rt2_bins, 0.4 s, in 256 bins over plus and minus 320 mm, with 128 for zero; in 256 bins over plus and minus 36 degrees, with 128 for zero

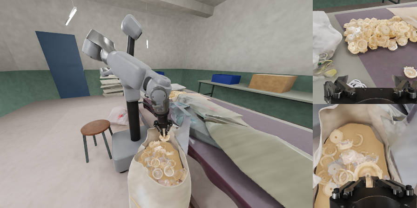R 42 -659 103, 20 15 -97, 88 -47 11, 10. L 297 425 228, 72 -36 -59, -42 -91 4, 88. Camera -176 -1035 471, 38 85 -37, 91 -40 1

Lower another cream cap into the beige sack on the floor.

0 129 128 119 128 128 128 240 128 128 128 128 128 128 0
